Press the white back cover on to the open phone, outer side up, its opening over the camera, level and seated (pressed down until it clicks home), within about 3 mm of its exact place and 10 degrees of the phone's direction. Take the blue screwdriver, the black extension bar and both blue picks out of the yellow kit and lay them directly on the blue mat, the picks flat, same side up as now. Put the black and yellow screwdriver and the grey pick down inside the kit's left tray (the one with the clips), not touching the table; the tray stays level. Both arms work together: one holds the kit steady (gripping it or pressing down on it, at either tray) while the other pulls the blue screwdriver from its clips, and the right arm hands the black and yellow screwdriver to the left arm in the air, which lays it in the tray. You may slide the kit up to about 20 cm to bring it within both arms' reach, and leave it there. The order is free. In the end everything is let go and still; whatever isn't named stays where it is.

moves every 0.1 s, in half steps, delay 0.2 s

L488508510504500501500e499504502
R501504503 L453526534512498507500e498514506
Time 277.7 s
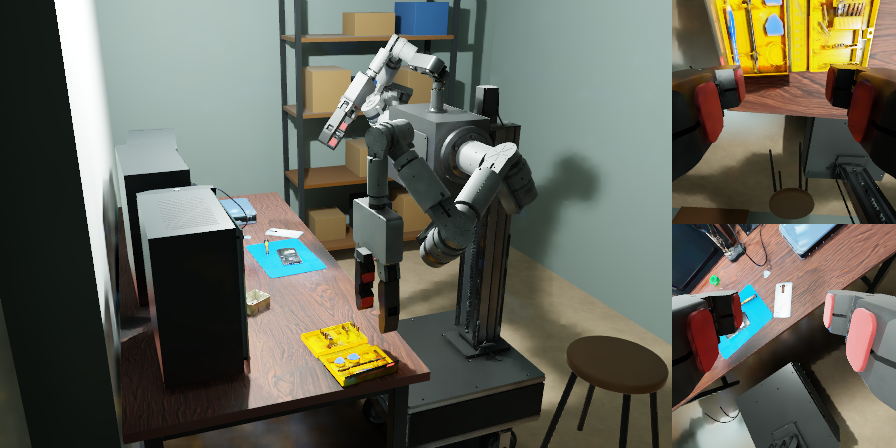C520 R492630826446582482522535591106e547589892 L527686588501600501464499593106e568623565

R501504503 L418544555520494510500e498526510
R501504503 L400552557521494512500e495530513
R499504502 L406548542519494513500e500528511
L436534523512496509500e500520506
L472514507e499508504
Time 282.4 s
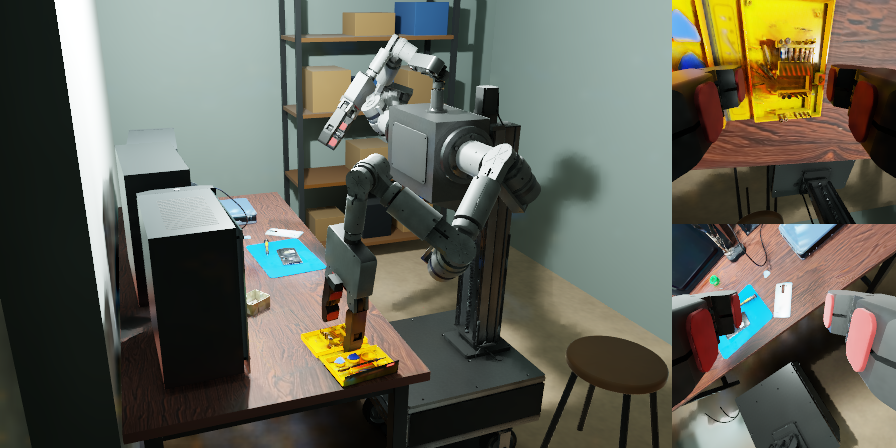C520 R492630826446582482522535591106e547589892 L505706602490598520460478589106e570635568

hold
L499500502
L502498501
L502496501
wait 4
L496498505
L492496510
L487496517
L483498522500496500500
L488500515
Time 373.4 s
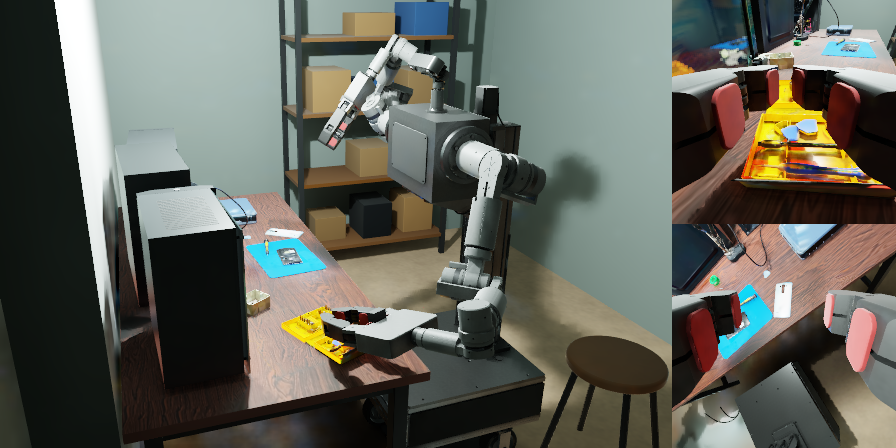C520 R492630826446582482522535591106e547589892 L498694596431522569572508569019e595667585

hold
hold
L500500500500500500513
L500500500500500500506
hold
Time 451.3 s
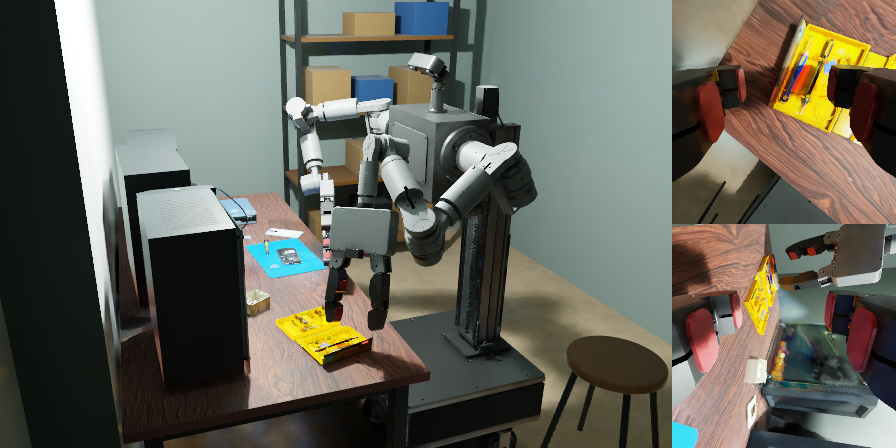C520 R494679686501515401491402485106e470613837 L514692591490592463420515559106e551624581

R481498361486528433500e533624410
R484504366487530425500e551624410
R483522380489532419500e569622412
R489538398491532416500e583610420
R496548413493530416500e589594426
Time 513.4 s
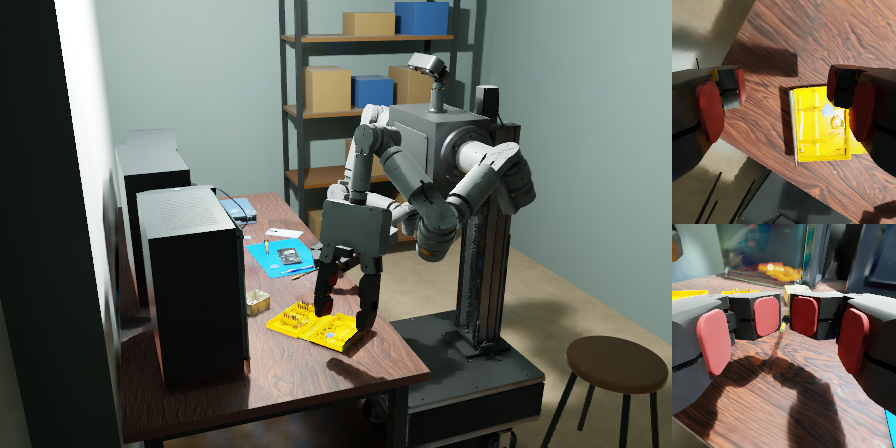C520 R487695682430520432430497571002e518678806 L507686584488597479423504564106e560617569

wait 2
R491508524501504498498e498500506
R475528585499514497498e490500526
R458540649496524500498e483498547
R450532680495526502498e478496558
R456516671492524504498e479494556
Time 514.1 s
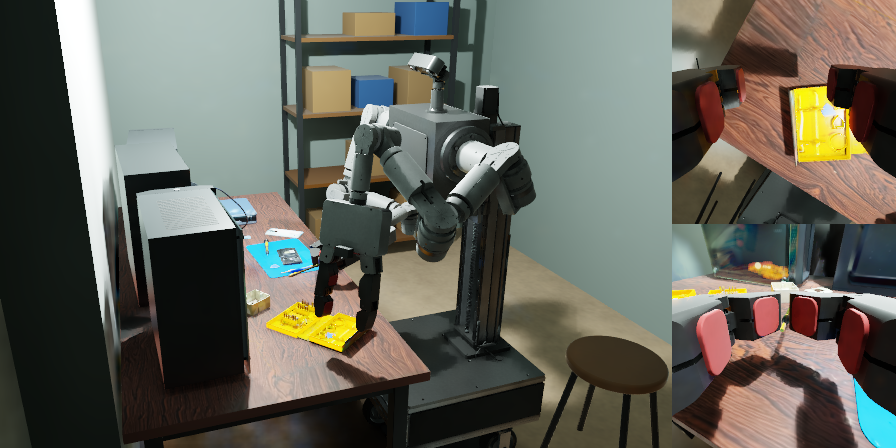C520 R484698694425519436435499576002e516677810 L507686584488597479423504564106e560617569

R469504617494516504498e487494536
R491500546497506501498e493498514
R499500508
hold
hold
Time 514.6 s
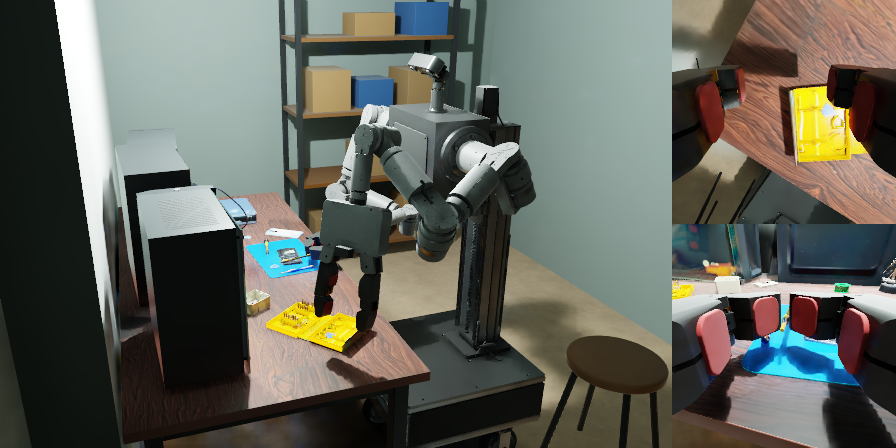C520 R476702724417516447446501584002e512677820 L507686584488597479423504564106e560617569

hold
R500506500
R500512500
R500514500
R500514500
R500514500
R500514500
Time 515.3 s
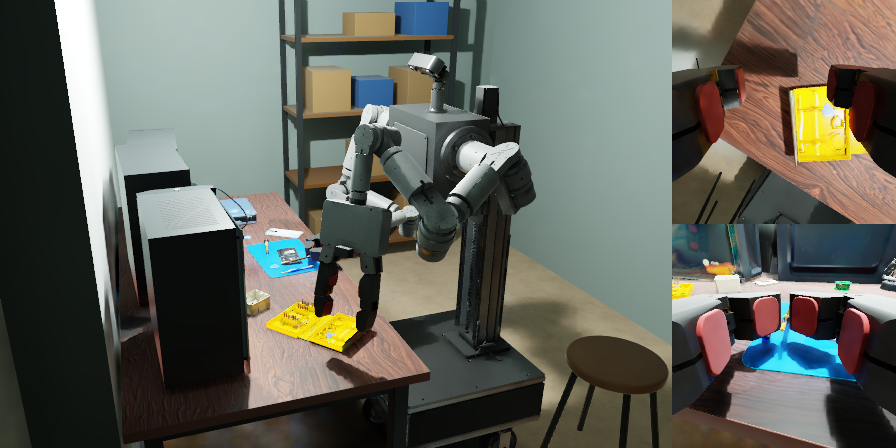C520 R477704723417515447446501584002e513677820 L507686584488597479423504564106e560617569

R502506501500500500528
R502500501500500500528
R502496501500500500522
R504496501500500500506
R505492504500500500504
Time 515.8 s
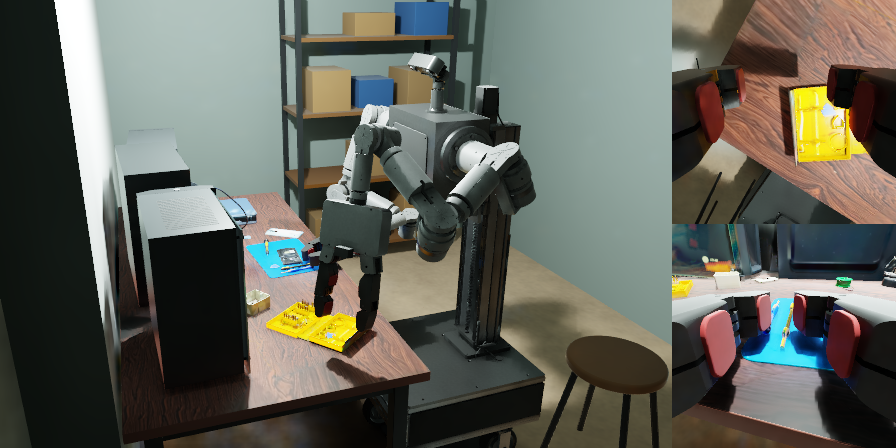C520 R477706724417516447446501584036e513677820 L507686584488597479423504564106e560617569

R505490504500500500505
R504482501500500500520
R502474501500500500533
R499466502500500500540
R500464500500500500540
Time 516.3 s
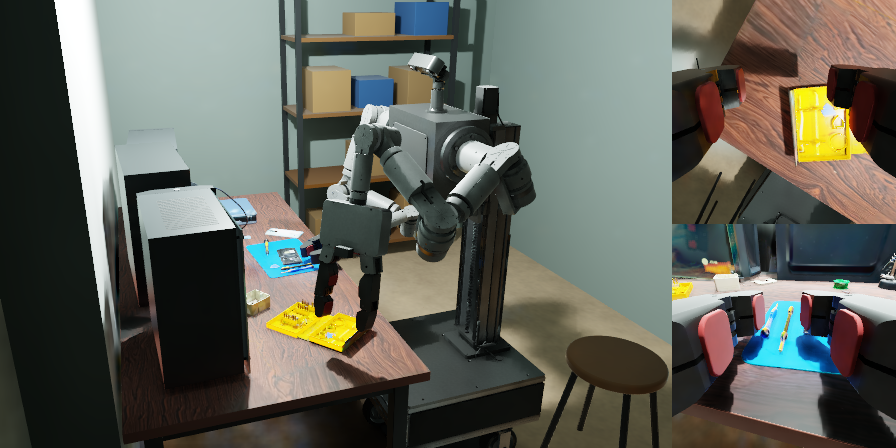C520 R477703725416516447447501585046e514677820 L507686584488597479423504564106e560617569

R500470500500500500526
R500476500500500500536
R500488500500500500507
hold
hold
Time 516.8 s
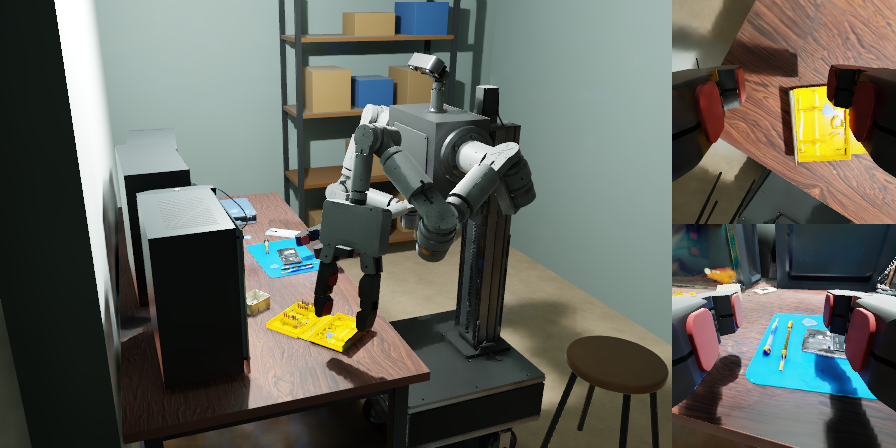C520 R477695725416516447447501585106e512677819 L507686584488597479423504564106e560618570

hold
L504512506498498499500e493508508
L512538524491494495500e476528530
L518558543483492494500e458546557
L518562554481492495500e455556571
L514552559485494501500e461552571
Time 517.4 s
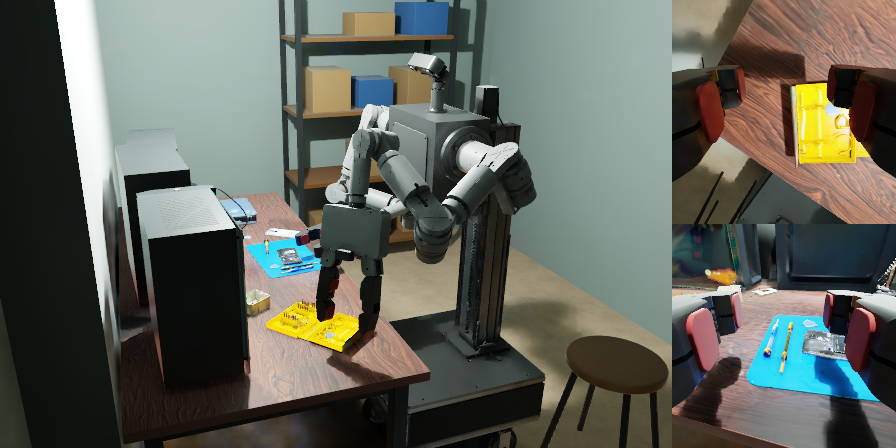C520 R477695725416516447447502585106e512677819 L508691587491596474422509561106e557621573

L508530541490496503500e478536547
L503510516e490514520
hold
hold
hold
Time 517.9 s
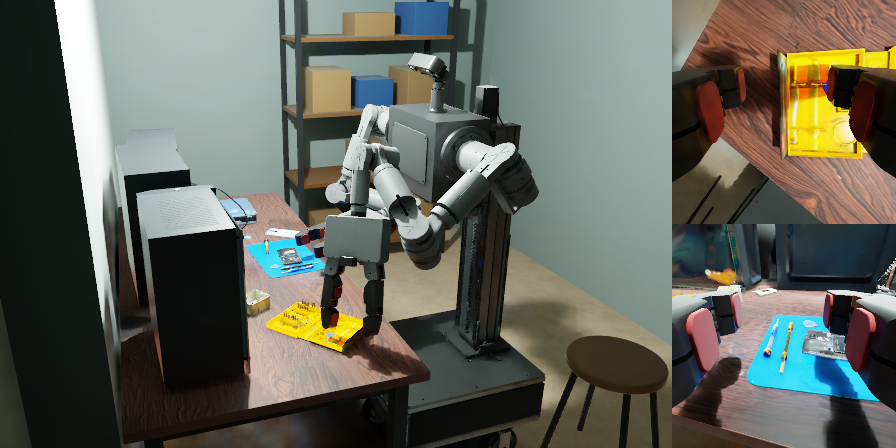C520 R477695725416516447447502585106e512677819 L511700598493593465420515558106e549630586

hold
L501502498
L501504498
L499504497
L499506497
L500504500
L500504500
L501504498500498500500
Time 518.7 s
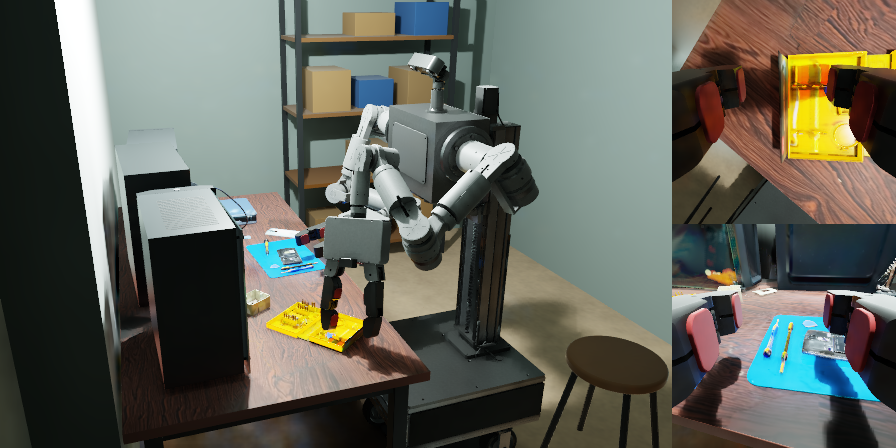C520 R477695725416516447447502585106e512677819 L511701597493593465419515557106e550630586

L501504498
L501506498
L500504500
L500504500
L500504500
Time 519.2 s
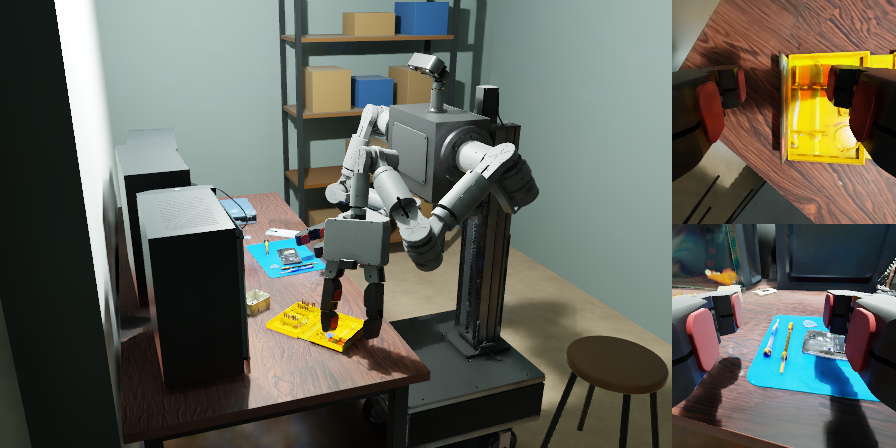C520 R477695725416516447447502585106e512677819 L511702597493593465419515556106e550631585

L500504500
hold
L500504500
L500506500
L500506500
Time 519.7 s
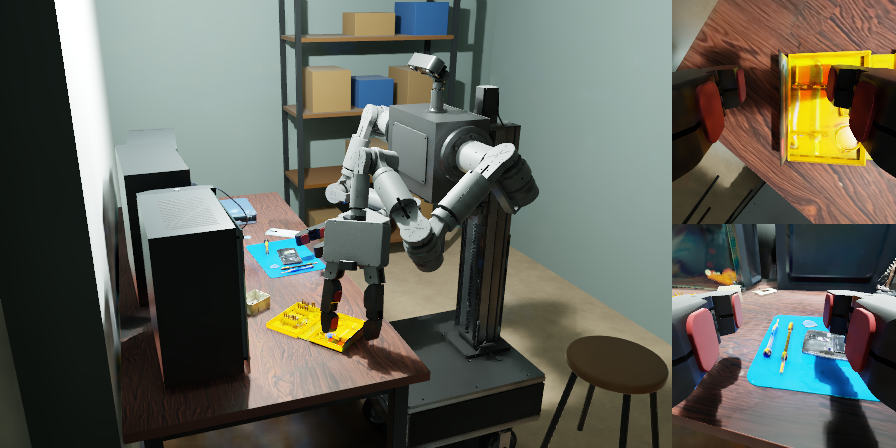C520 R477695725416516447447502585106e512677819 L511703597493593465419515556106e550631585

hold
L500502500
L500504500
L500506500
hold
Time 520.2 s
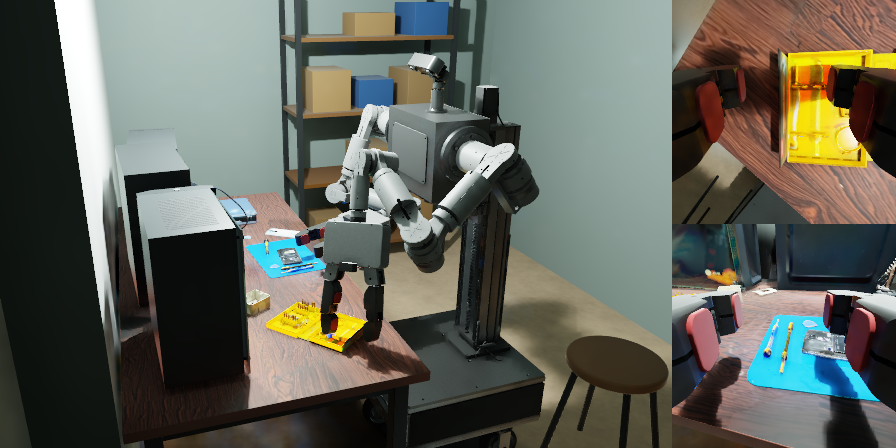C520 R477695725416516447447502585106e512677819 L511704597493593465419515556106e550632585

L500502500
L500502500
L500504500
L500504500
L500504500
hold
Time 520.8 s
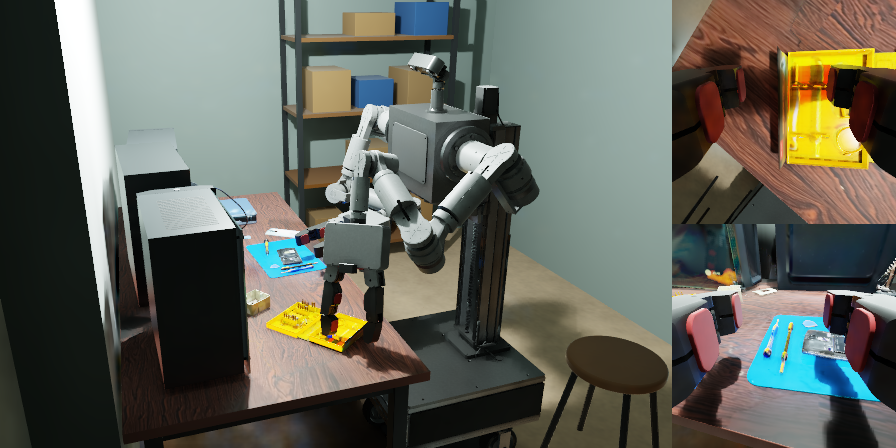C520 R477695725416516447447502585106e512677819 L511705597493593465418515556106e551632585

L499504502
L500500500
L500500500
L500500500
L499498502
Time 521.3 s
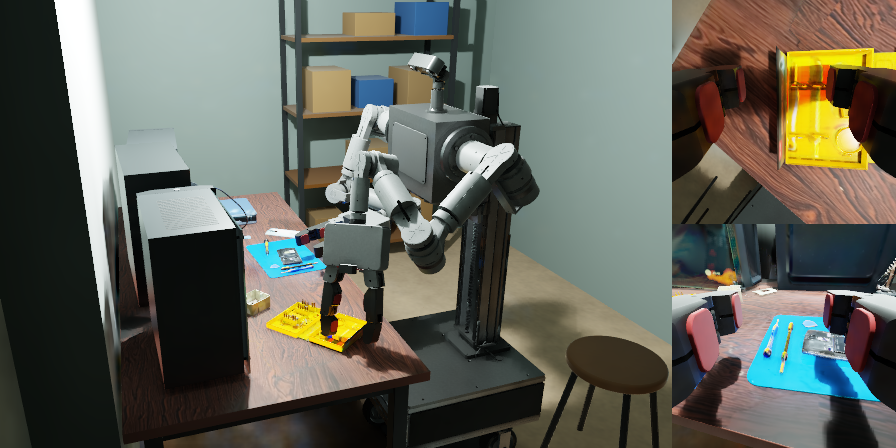C520 R477695725416516447447502585106e512677819 L511705597493593465418515556106e551633585

L501496503
L502496501
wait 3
L501500503
L500500504
L500500504
L500500504
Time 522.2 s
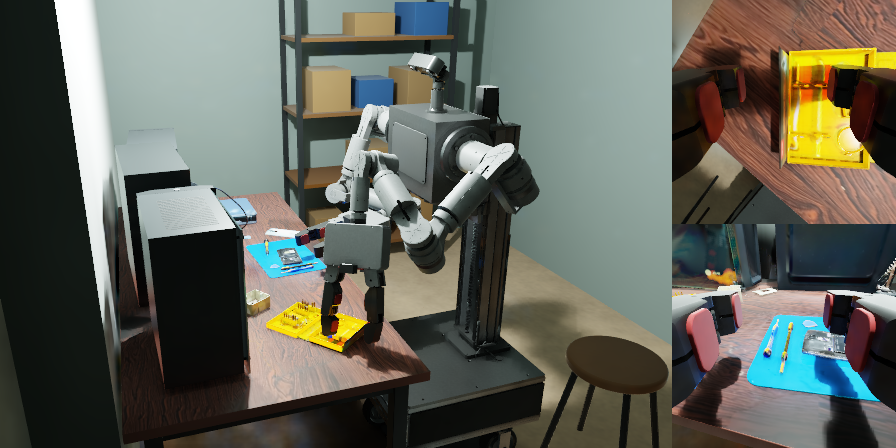C520 R477695725416516447447502585106e512677819 L511705597493593465418515556106e551632585

hold
L499502502
hold
L500502500
L500502500
L500502500
L500504500
hold
L500500500
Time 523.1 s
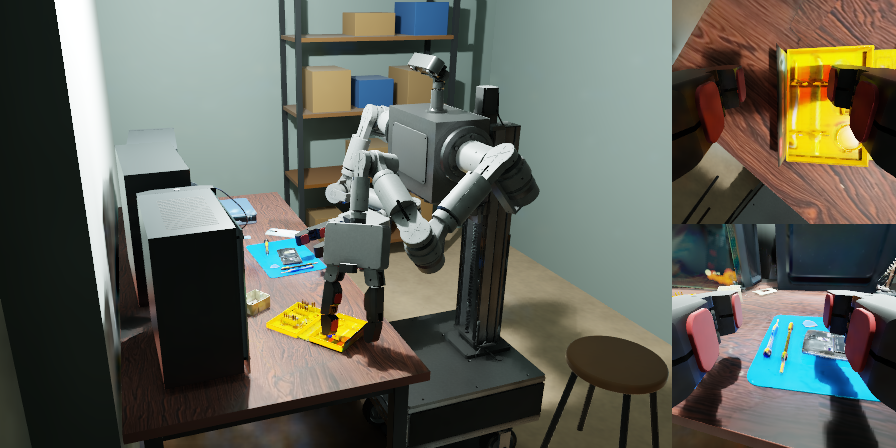C520 R477695725416516447447502585106e512677819 L511705597493593465419515556106e550633586

hold
hold
L500498500
L502496501
hold
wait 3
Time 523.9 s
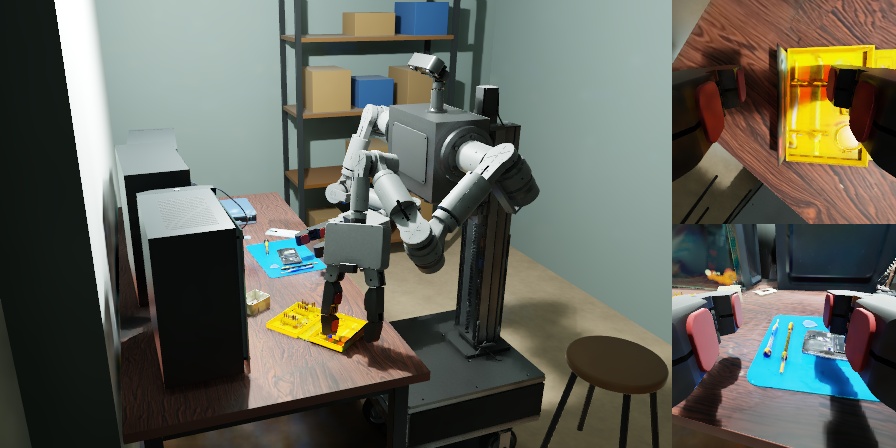C520 R477695725416516447447502585106e512677819 L511705597493593465418515556106e550633586

hold
L503500499
L504500500
L504500500
L504500500
L504500500
L504500500
L504500500
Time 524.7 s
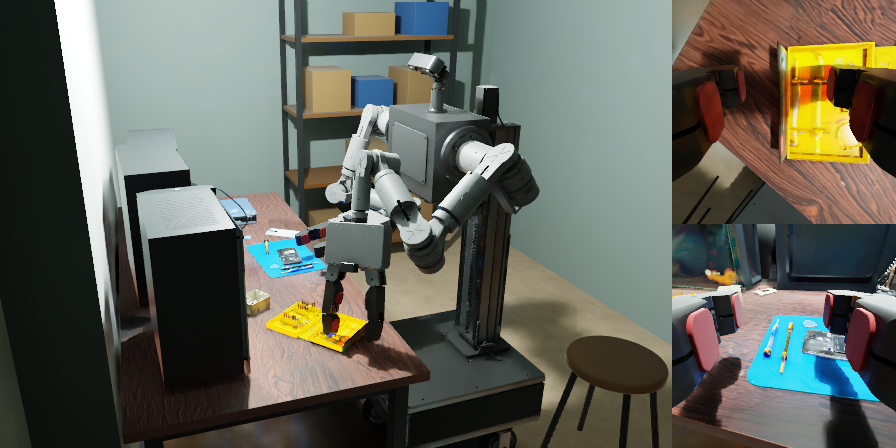C520 R477695725416516447447502585106e512677819 L512705598493593465419515557106e551633586

hold
L504500500
L506500500
L504500500
L504500501
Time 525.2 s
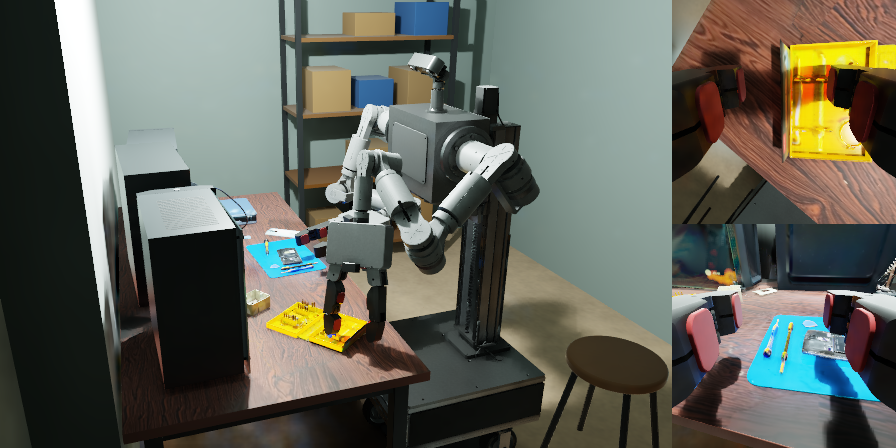C520 R477695725416516447447502585106e512677819 L513705598493593465419515557106e551633586

hold
L504500501
L504500501
L503500503
L505500504
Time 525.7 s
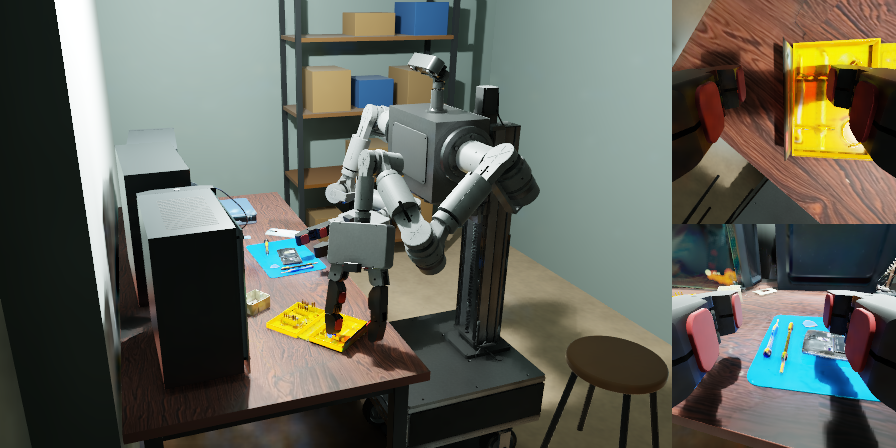C520 R477695725416516447447502585106e512677819 L514705598493593465419515556106e551634585

L504500501
L502500501e500492494
L503500503e500490496
L502500505
L502500505
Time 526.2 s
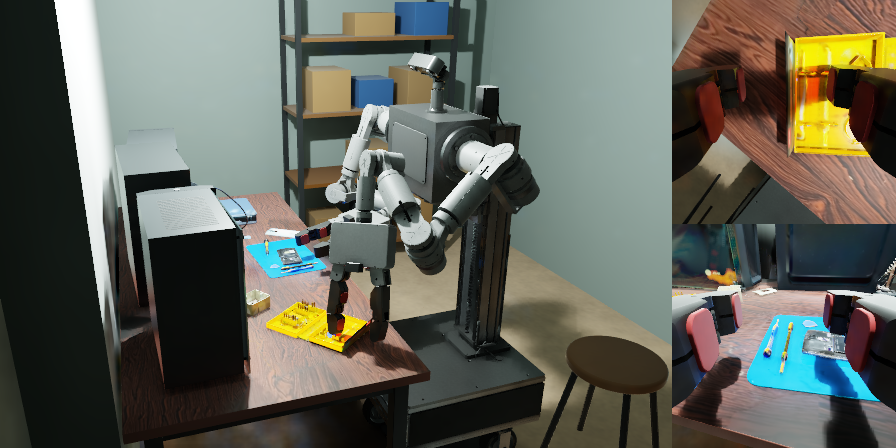C520 R477695725416516447447502585106e512677819 L515705599493593465419515556106e551633586

hold
L501500503
L503500503
L503500503
L502500505
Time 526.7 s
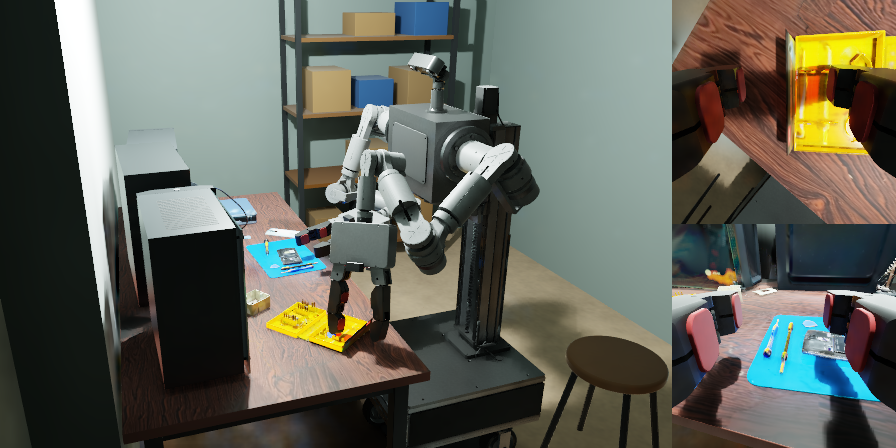C520 R477695725416516447447502585106e512677819 L516705599493593465419515556106e551633586

L502500505
hold
L501500503
L503500503
L503500503
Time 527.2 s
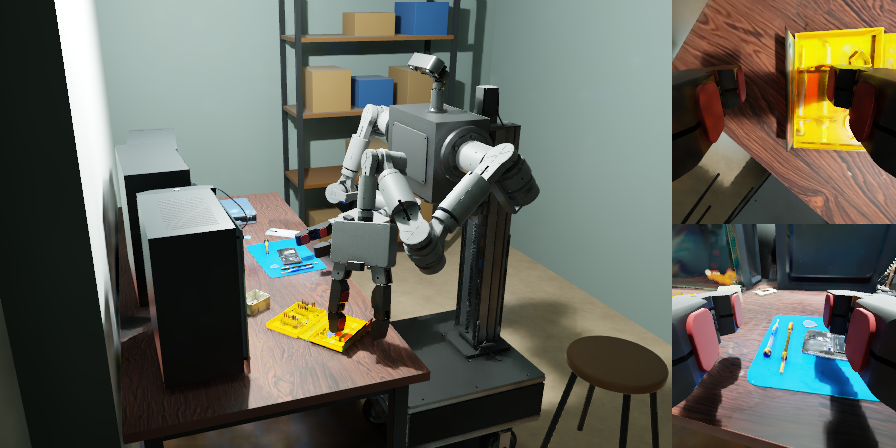C520 R477695725416516447447502585106e512677819 L516705600493593465419515556106e550633586

L503500503
L501500503
hold
Le500492496
Le500492494
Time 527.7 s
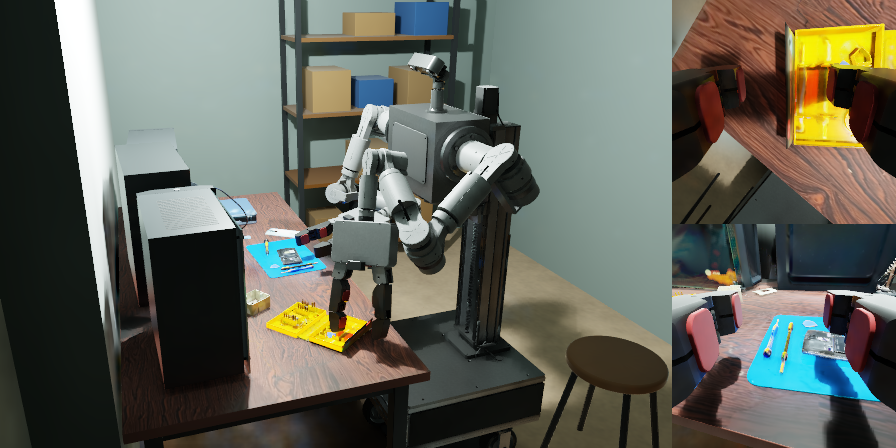C520 R477695725416516447447502585106e512677819 L516705601493593465419515556106e550633587

hold
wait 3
L500498500
L498496499
L497496497
L497498497
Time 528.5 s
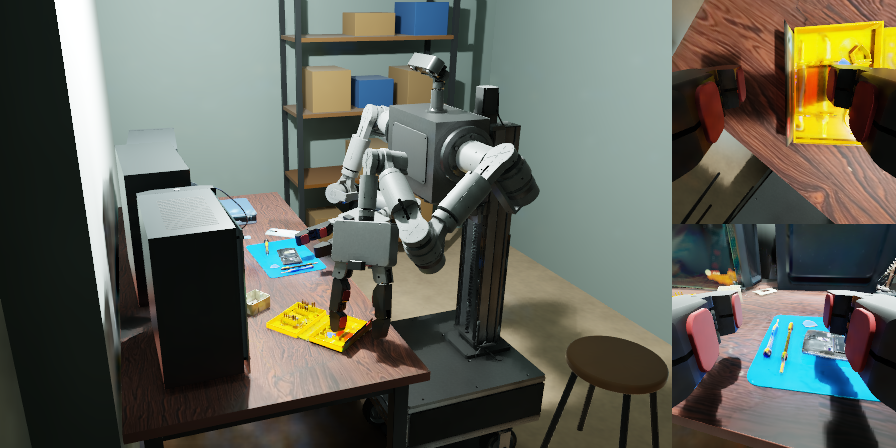C520 R477695725416516447447502585106e512677819 L517705601493593465419515556106e550633587

L499498497
L498496499
L497498497
L497498497
L497498497
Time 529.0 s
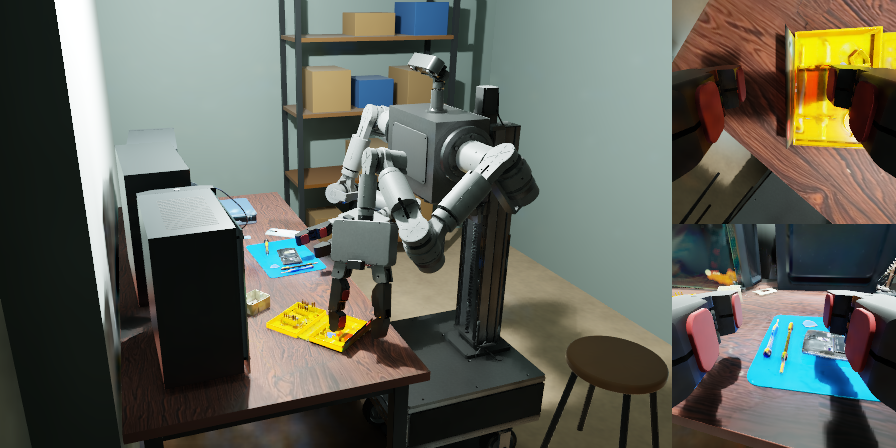C520 R477695725416516447447502585106e512677819 L516704601493593465418515556106e550632586

L497498497
L497498497
L497498497
L497500497
L497500497
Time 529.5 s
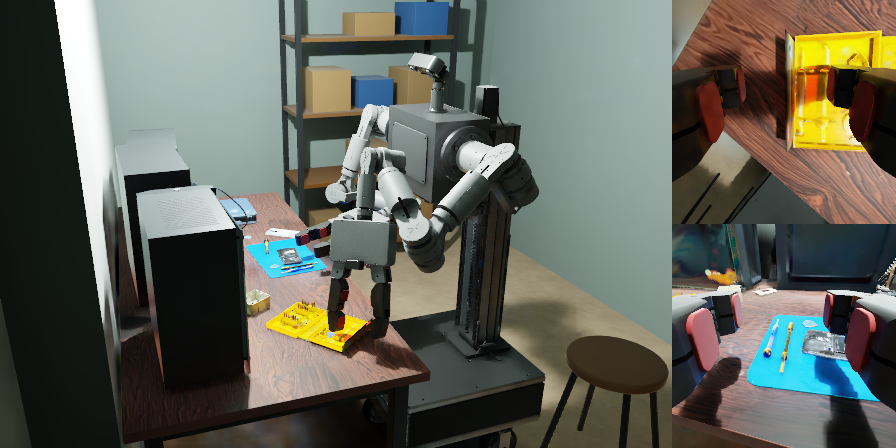C520 R477695725416516447447502585106e512677819 L515704600493593465419515556106e550631586

L497498497
L496498499
L496500499
L497500497
L497500497
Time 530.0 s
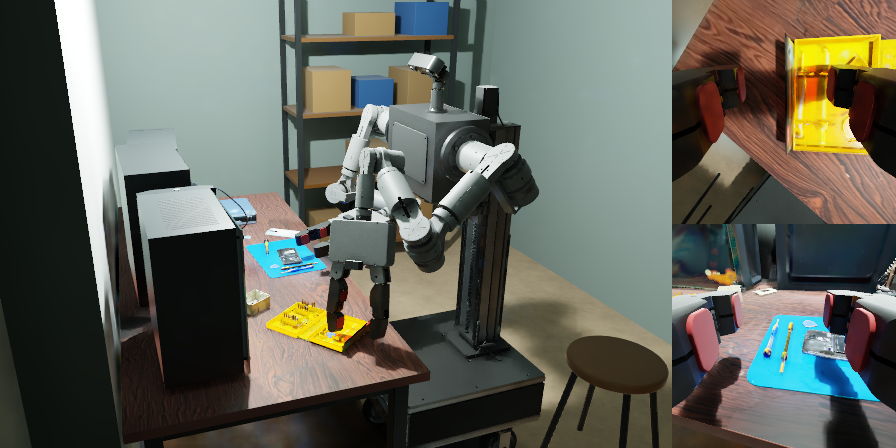C520 R477695725416516447447502585106e512677819 L515703599493593465419515556106e550631585

L495500496
L494498498
L494498498
L497500497
L496500499
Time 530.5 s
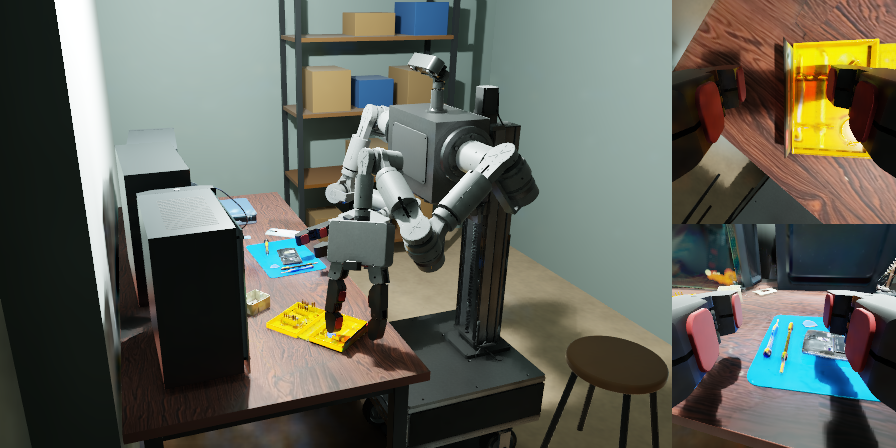C520 R477695725416516447447502585106e512677819 L514703598493593465419515556106e550631585

L496500499
L496500499
L497500497
L495500496e500508504
L494500498e500510506
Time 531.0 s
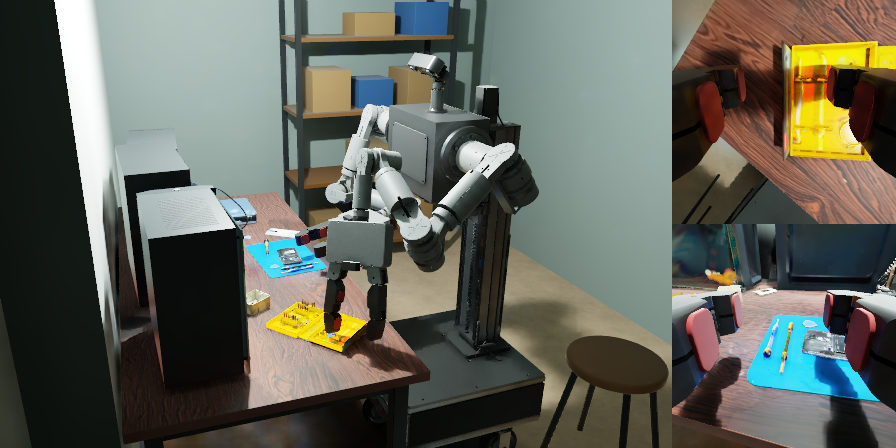C520 R477695725416516447447502585106e512677819 L513704598493593465419515556106e550630585

L497500497
L496500499
L496500499
L496500499
L496500499
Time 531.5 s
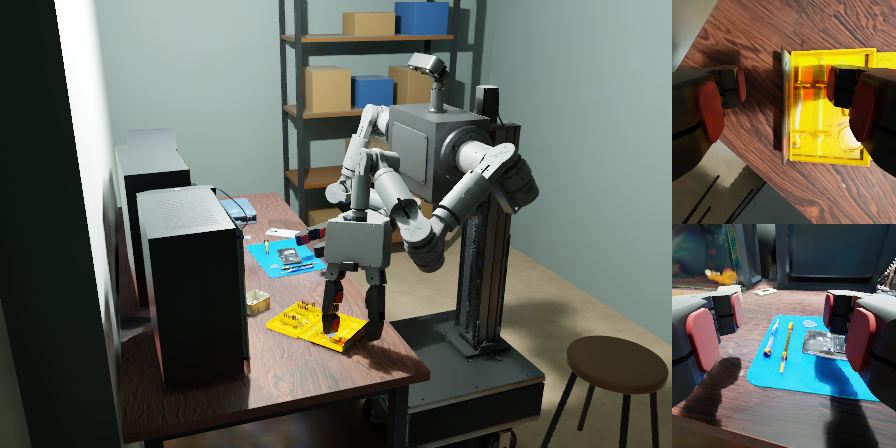C520 R477695725416516447447502585106e512677819 L512703596493593464418515556106e550631585

L496502499
L497502497
L498502499
L499502502
L500504500
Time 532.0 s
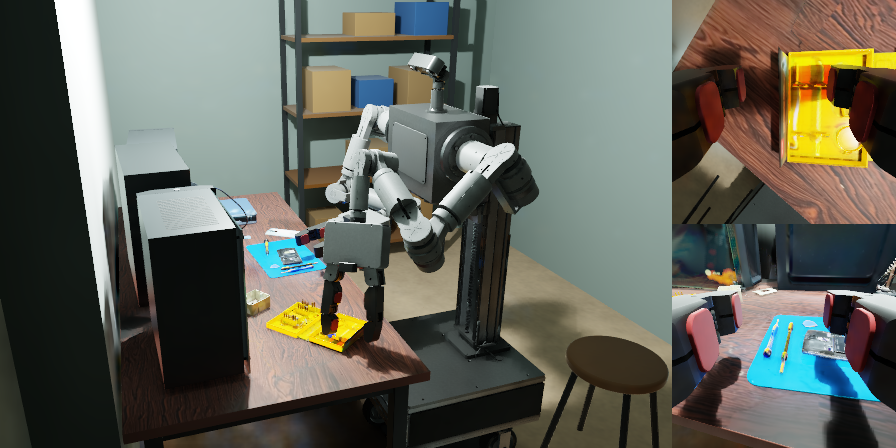C520 R477695725416516447447502585106e512677819 L511704597493593465419515556106e550631585

hold
L500504500
Le500512504
L500502500e500512506
L501504498
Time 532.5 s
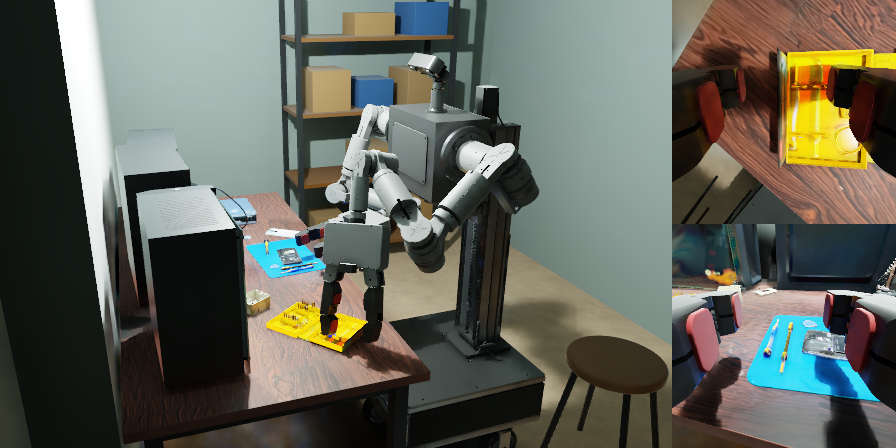C520 R477695725416516447447502585106e512677819 L511705596493593465418515556106e551632585

L499504502
L500500500
L500500500
L499498502
L499496502
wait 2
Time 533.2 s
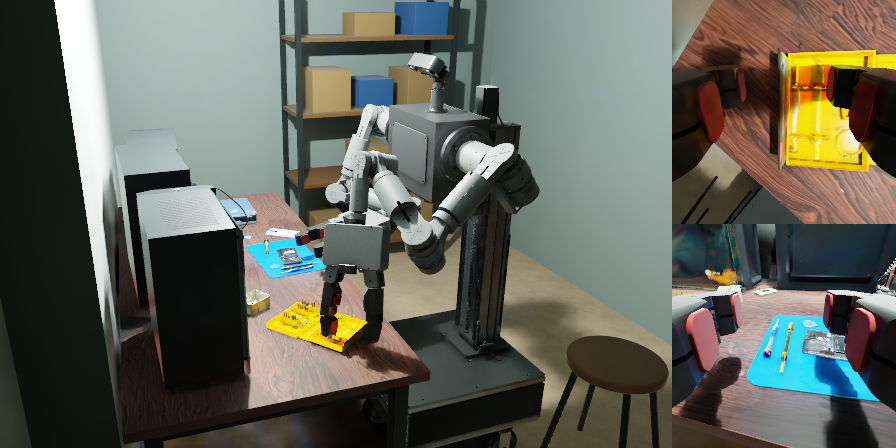C520 R477695725416516447447502585106e512677819 L511705596493593464418515555106e551633585

hold
L502500501
L504502501
L506502502
L506500502
L507500503
L510500502
L510502502
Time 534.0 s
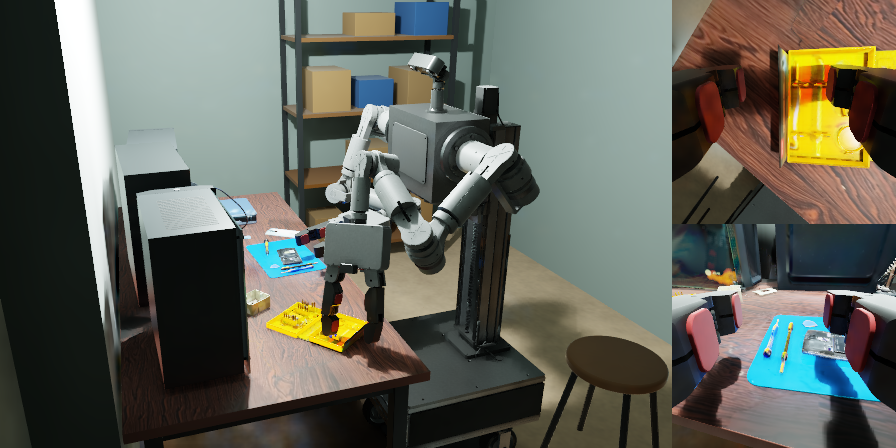C520 R477695725416516447447502585106e512677819 L511705597493593465419515556106e551633585

L510504502
L506502500
L506502502
L505500504
L504500506
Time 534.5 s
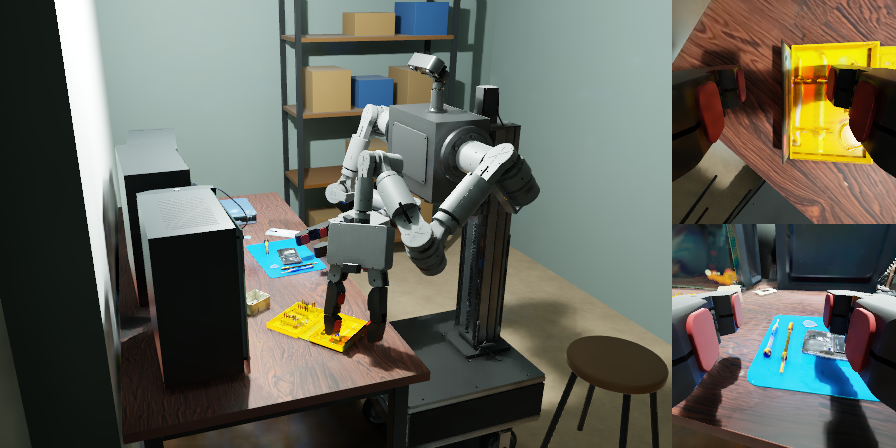C520 R477695725416516447447502585106e512677819 L513705598492593465418514555106e551634586

L504500506
L505500504
L505502504
L504502506
L502500505e498490495
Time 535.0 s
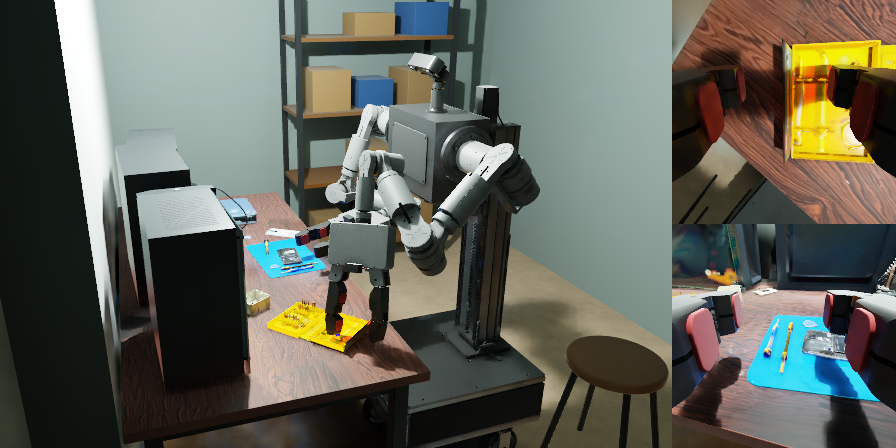C520 R477695725416516447447502585106e512677819 L514705598493593464418515555106e551635586

L503500503e498490495
L502500505
L504500506
L505500504
L503500503
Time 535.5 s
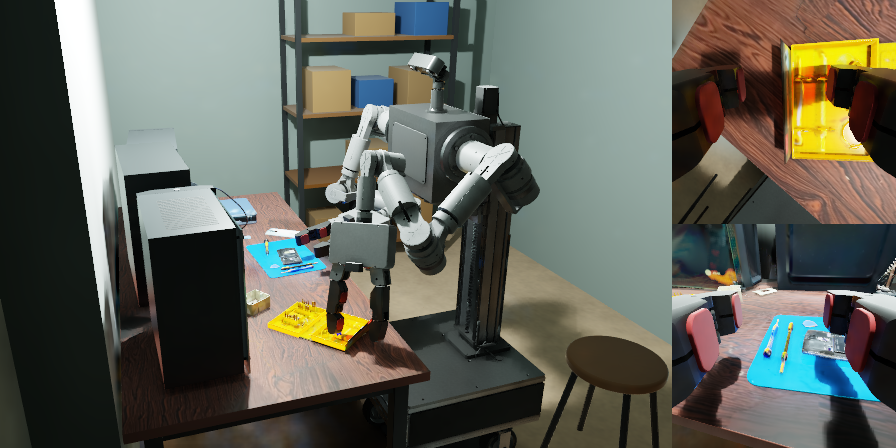C520 R477695725416516447447502585106e512677819 L515705599493593465418514555106e551634586

L502500505
L502502505
L503502503
hold
hold
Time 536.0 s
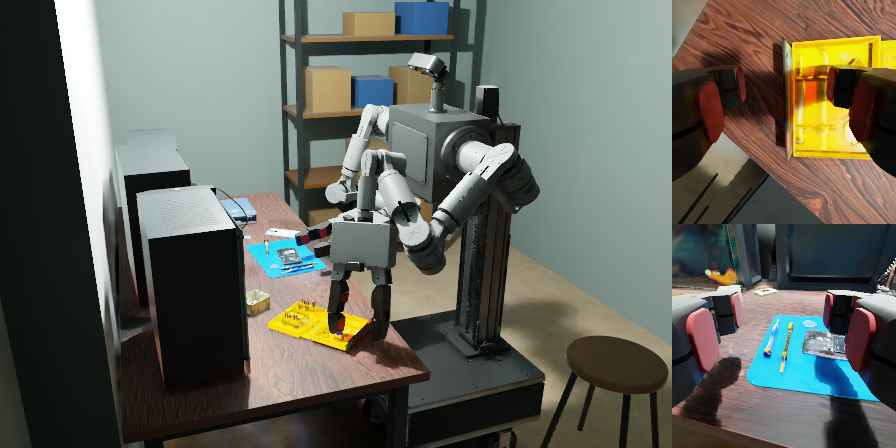C520 R477695725416516447447502585106e512677819 L516705600493593464418515555106e550634587

hold
hold
L500500500
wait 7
L502500501
L504500500
L505500498
L505500498
L504500501
L505500504
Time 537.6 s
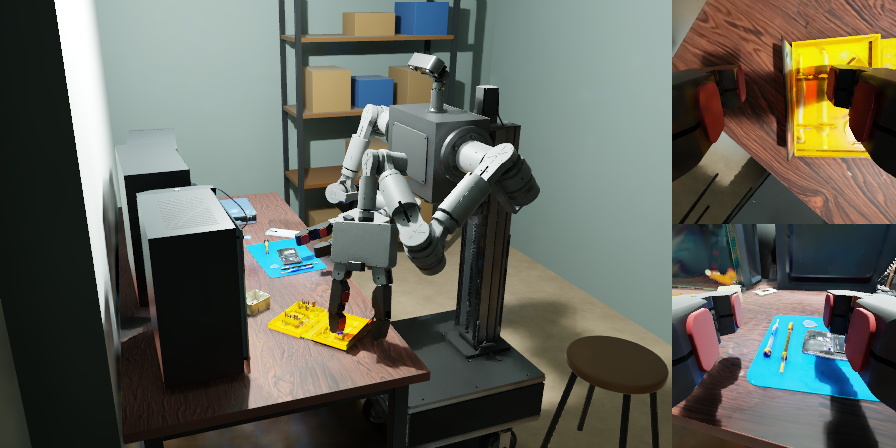C520 R477695725416516447447502585106e512677819 L516705600493593465418515556106e550634587

L503500503
L504500501e500490494
L503502503e500490494
L502500505
L503500503
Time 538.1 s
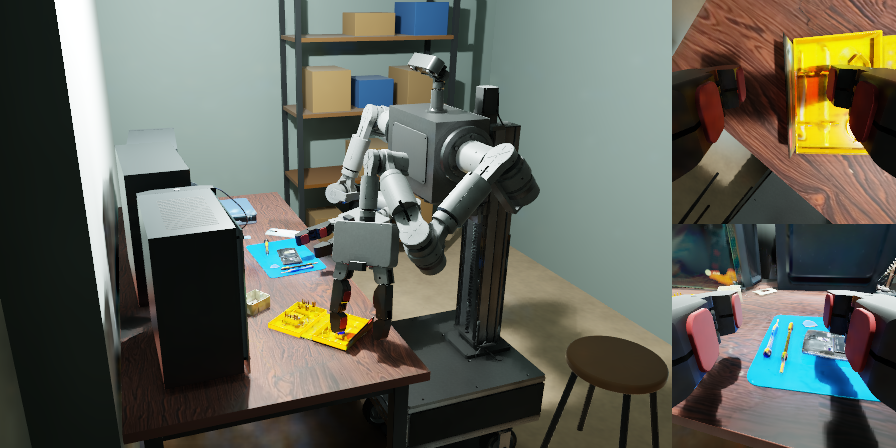C520 R477695725416516447447502585106e512677819 L517705601493593465418515555106e550634587

L503500503
L503500503
L503500503
L502500505
hold
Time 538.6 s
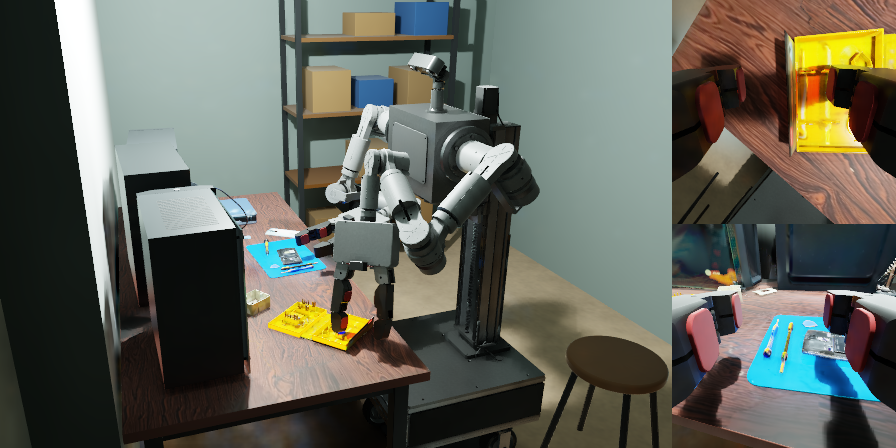C520 R477695725416516447447502585106e512677819 L518705601493593464418515555106e550633587

hold
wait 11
L504500506500488500500
L509500510500478500500
L509500510500478500500
L507500509500480500500
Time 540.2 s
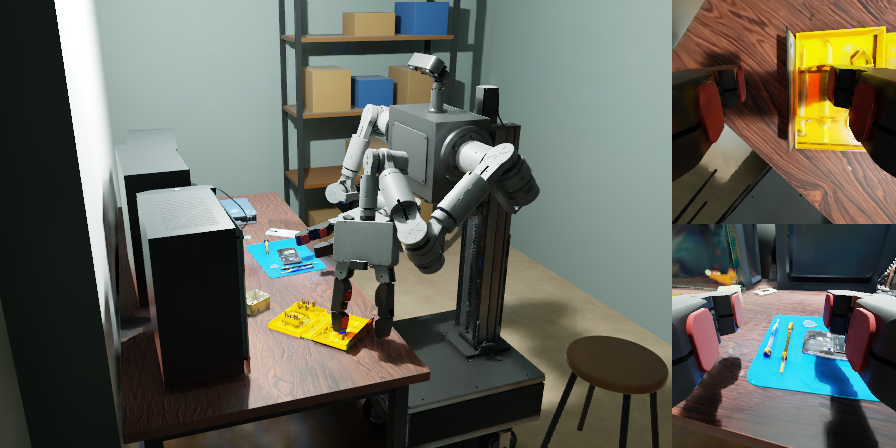C520 R477695725416516447447502585106e512677819 L519705603495593464415515551106e549634589

L505500508500482500500e491486507
L505500508500484500500e490484505
L505500508500484500500
L504500508500484500500
L504500508500486500500
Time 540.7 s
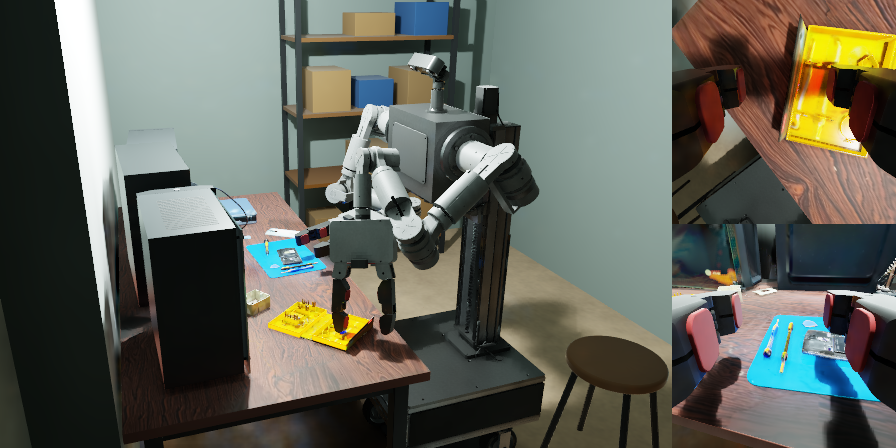C520 R477695725416516447447502585106e512677819 L520705605501593464407515535106e547632592

L504500506500488500500
L502500505500490500500
L502500505500492500500e495490502
L502498505500492500500e496490500
L500498504500492500500
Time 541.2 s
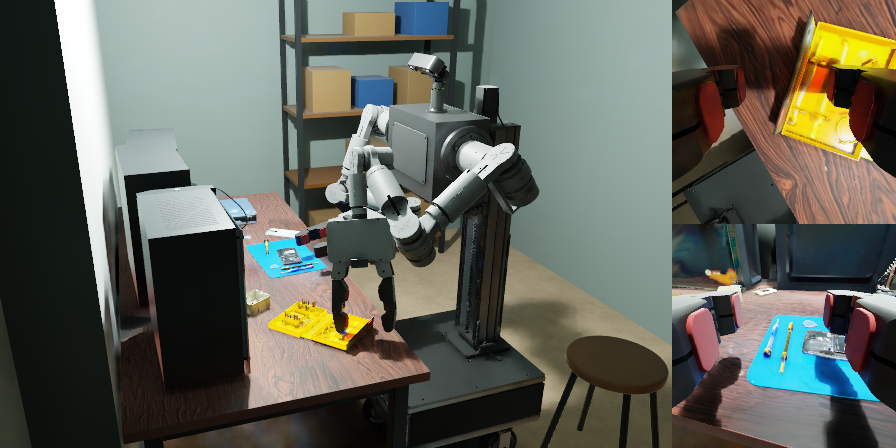C520 R477695725416516447447502585106e512677819 L521705607506593464404515524106e545632595

L501500503500492500500
L500500504500492500500
L500500504500492500500
L500500504500492500500
L500500504500492500500
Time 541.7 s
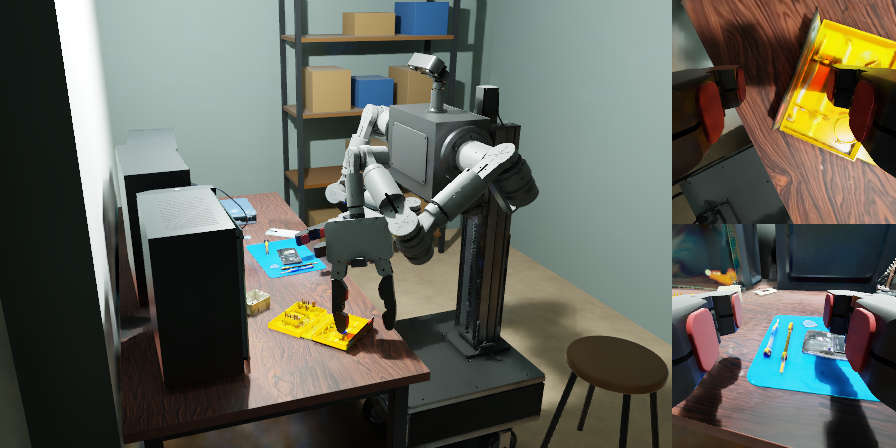C520 R477695725416516447447502585106e512677819 L522705608508593464403515518106e544631596

L500498504500490500500
L502498505500490500500
L502500505500492500500
hold
hold
